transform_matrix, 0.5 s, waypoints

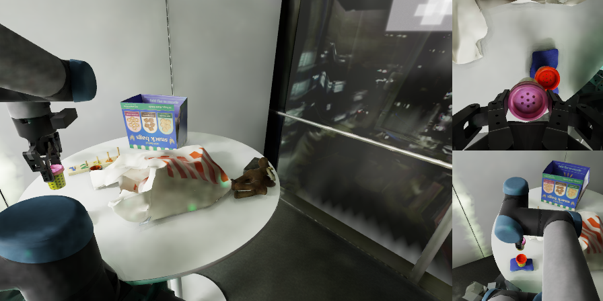R 259 -159 152, 0 0 -100, -61 79 0, 47. Camera -356 137 474, 34 -84 -43, -92 -39 3
matrix: -0.789 -0.614 -0.002 0.259 -0.614 0.789 -0.004 -0.159 0.004 -0.002 -1.000 0.152; gripper: 0.047

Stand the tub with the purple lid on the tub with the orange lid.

matrix: -0.790 -0.614 -0.001 0.231 -0.614 0.790 -0.005 -0.132 0.004 -0.003 -1.000 0.131; gripper: 0.007
